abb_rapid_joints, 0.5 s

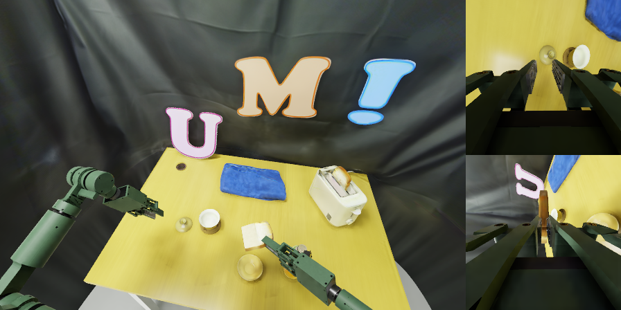R joints 72 -87 52 102 -3 -16 -101, 434 -110 242, 72 60 -34, -20 -29 -94, 8. L joints -109 -86 110 -89 -24 85 -28, 589 299 158, 23 -34 -91, 6 -93 36, 28. Torso joints 344. Base. Camera 113 2 923, 73 0 -68, 0 -100 0
T_ROB_R: MoveAbsJ [72.5,-86.6,51.9,101.7,-2.9,-15.8,-101.1], vmax, fine, tool0;
T_ROB_R: g_MoveTo 7.9;
T_ROB_L: MoveAbsJ [-108.8,-86.2,109.6,-89.0,-23.6,85.4,-27.8], vmax, fine, tool0;
T_ROB_L: g_MoveTo 27.5;
Set_torso [343.9];
Set_base [0.0,0.0,0.0];

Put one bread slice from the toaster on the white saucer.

T_ROB_R: MoveAbsJ [76.3,-90.7,51.6,72.3,3.1,10.0,-102.5], vmax, fine, tool0;
T_ROB_R: g_MoveTo 10.1;
T_ROB_L: g_MoveTo 28.2;
Set_base [-0.1,0.0,0.0];
